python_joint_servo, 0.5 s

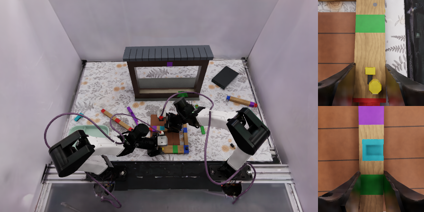R joints 42 96 49 -8 -30 -37, 229 -6 35, 3 70 -71, 100 -2 1, 30. L joints -54 77 16 24 31 21, 116 22 29, 1 -86 -50, -100 0 -1, 40. Camera -179 23 949, 51 2 -86, 0 -100 -2
right.servo_j([0.741, 1.683, 0.862, -0.137, -0.526, -0.642])
right.gripper.move(0.030)
left.servo_j([-0.937, 1.338, 0.285, 0.424, 0.535, 0.364])
left.gripper.move(0.040)

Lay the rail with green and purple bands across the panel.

right.servo_j([0.738, 1.684, 0.858, -0.149, -0.547, -0.655])
right.gripper.move(0.000)
left.servo_j([-0.938, 1.362, 0.260, 0.375, 0.517, 0.359])
left.gripper.move(0.000)
